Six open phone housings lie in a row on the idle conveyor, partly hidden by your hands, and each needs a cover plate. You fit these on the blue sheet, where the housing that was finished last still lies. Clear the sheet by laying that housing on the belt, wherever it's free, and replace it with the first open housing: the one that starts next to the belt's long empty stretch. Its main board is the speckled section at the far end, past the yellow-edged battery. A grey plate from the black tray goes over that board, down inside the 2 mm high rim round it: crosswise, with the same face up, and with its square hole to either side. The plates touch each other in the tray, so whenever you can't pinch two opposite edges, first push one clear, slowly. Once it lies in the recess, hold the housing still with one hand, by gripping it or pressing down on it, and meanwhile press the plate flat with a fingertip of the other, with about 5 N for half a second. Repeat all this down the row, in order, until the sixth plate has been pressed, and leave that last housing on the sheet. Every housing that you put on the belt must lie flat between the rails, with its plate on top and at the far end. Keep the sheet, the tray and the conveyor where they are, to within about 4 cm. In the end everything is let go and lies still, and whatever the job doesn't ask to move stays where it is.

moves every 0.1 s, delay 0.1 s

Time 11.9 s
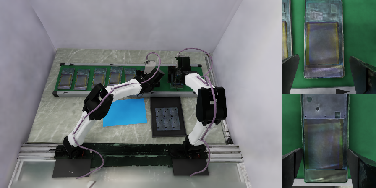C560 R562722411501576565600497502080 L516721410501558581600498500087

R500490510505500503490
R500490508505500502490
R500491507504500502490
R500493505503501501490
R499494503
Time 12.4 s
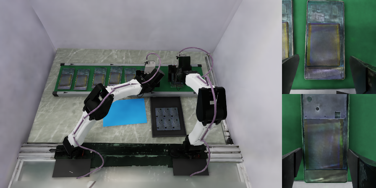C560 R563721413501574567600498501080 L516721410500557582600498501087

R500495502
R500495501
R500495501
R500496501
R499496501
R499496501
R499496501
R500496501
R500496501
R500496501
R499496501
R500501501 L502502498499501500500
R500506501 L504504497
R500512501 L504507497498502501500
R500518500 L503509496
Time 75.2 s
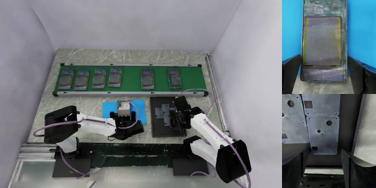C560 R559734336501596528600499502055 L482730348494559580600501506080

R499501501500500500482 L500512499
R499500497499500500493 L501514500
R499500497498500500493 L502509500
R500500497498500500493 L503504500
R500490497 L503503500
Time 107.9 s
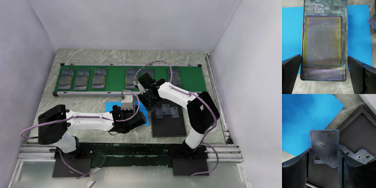C560 R517726366482596520569498572044 L489723348501565576600496502080

R466491513500469500490 L490522496505495505490
R466491510500467500504 L487519501505496506490
R466491505499467500500 L489514503505497505490
R467491501499467500500 L491510505506498504490
R468491498499467500490 L491505505506499505490
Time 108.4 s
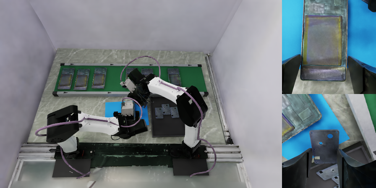C560 R506725370477596514544497590044 L488730346498565576600496506080

R469491496499467499490 L491502504505499506490
R478492496499475499504 L491499504505499506490
R480492496498477500500 L490498504505499506490
R484493496498479500500 L490497504505499506490
R484493497498479500490 L490497504505500506490
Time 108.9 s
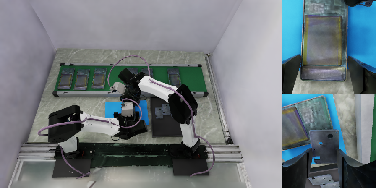C560 R496725371475596508518497598044 L488731347498564577600496506080

R487493497498483500490 L490498503505500506490
R489494495498485500504 L491499502503500506490
R491495496498487500500 L492500501502500505490
R491495497498487500500 L494501500500500504490
R491495497498489501490 L496501500
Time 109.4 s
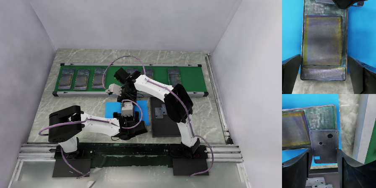C560 R492725371475597504504497600044 L486730348495561579600499507080

R493498497498491501490 L498501499
R496500496498493501504
R497501497498494501500
R498501497498495501500
R498500497498495501490
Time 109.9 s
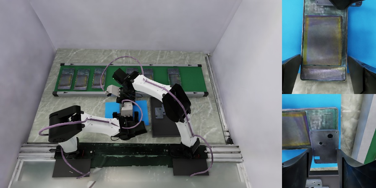C560 R491726371475597503500497600044 L486730348494561579600501507080

R497499497499495501490
R497499497499495501504
R498499497498495501500
R498499498498496501500
R499499499499497501490
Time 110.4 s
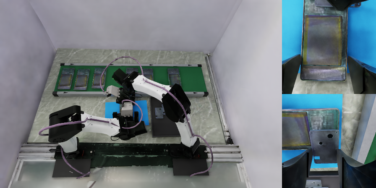C560 R491726370475597502498498600044 L486730348494561579600501507080

R499498499
R500497500499499501504
R500497500
R500497500
R501497501500501500490
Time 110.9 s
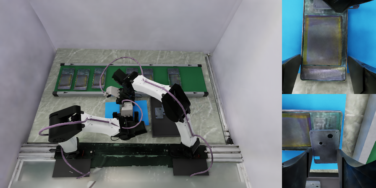C560 R490726370474596500495499600044 L486730348494561579600501506080

R501497502
R501498502501501500504
R501499502
R501499501
R501499501500501500490
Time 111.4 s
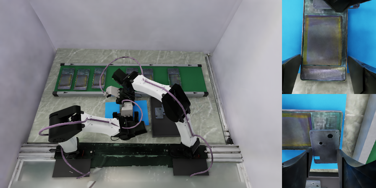C560 R490726370474596500495499600044 L486730348494561579600501506080

R498504501 L500504500
R494509501500502500504 L500508500
R494509501 L501508500
R492513501500503501500 L501509500
R489513501501503501490 L503507500
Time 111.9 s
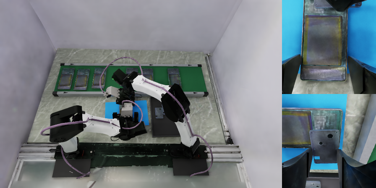C560 R490727370475597499495500600044 L485732347494561579600502506080

R488513501501503502490 L503507500
R488514500501503501504 L503506500
R489515499 L502505500
R490515498 L502503500
R491515498501502501490 L502503500
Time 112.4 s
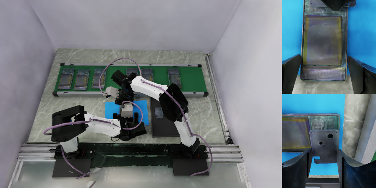C560 R488730370473596500498499600044 L485734347494561579600502506080

R493513498 L502503500
R495512498501502500504 L502502500
R497512496 L502502500
R499512495 L502502500
R499512495500501498490 L502502500
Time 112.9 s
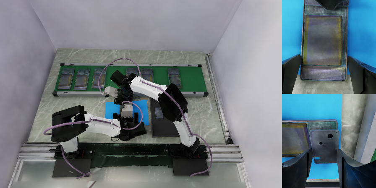C560 R486731371471596501499498600044 L485734348494560579600502506080

R500512495 L502502499
R500511496499500498504 L502502499
R501508497 L502502499
R500503500 L502502499
R500499501501501500490 L502502499
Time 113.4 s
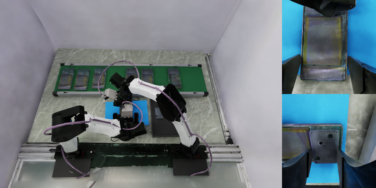C560 R486734370473596500499499600044 L485734348494560580600502506080

R500498501 L502502499
R501498501500500501504 L502502499
R500498500 L502502499
R500498500 L502501499
R500498500 L502501499
